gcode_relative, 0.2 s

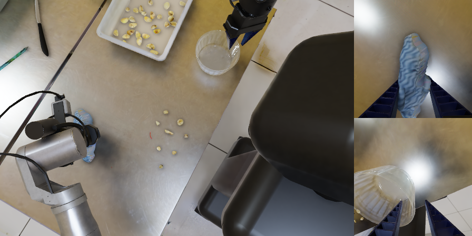R 242 -311 63, 5 22 -97, -56 -80 -21, 45. L 479 166 17, 25 -21 -95, -65 -76 0, 49. Camera 184 110 850, 11 -16 -98, -84 -54 0

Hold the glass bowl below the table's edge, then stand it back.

T1 G91 G1 X0.0 Y0.0 Z0.0 A0.0 B0.0 C0.0 S44.8
T2 G91 G1 X0.0 Y0.0 Z0.0 A0.0 B0.0 C0.0 S43.8
